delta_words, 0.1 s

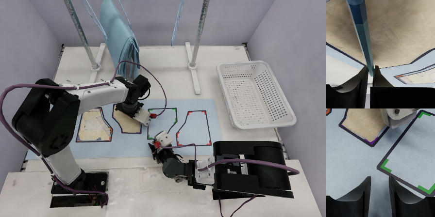R -27 660 162, -60 27 76, 79 6 60, 24. L -173 664 329, -19 97 16, -47 5 -88, 7. Camera 692, 2 90 44, 100 -3 0

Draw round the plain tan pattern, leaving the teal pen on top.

R left 1 up 2 away 1 tipaway 0 open 1 L left 10 down 9 near 12 tipnear 1 cw 1 tipleft 3 close 7
